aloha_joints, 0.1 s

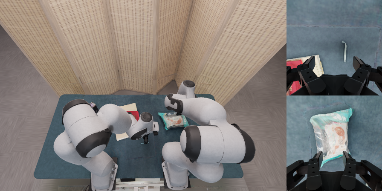R joints -5 -22 -2 -163 -1 141 37, 347 -293 190, -1 0 -100, -100 -2 1, 42. L joints -32 -2 -25 -164 -3 162 -12, 196 -44 80, 0 0 -100, -100 -4 0, 78. Camera -170 -10 1159, 57 -2 -82, -3 -100 1
[-0.567, -0.042, -0.429, -2.867, -0.044, 2.826, -0.213, 0.92, -0.090, -0.386, -0.035, -2.847, -0.018, 2.457, 0.652, 0.50]

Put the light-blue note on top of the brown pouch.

[-0.567, -0.042, -0.429, -2.867, -0.044, 2.825, -0.213, 0.88, -0.090, -0.386, -0.035, -2.847, -0.018, 2.457, 0.652, 0.50]
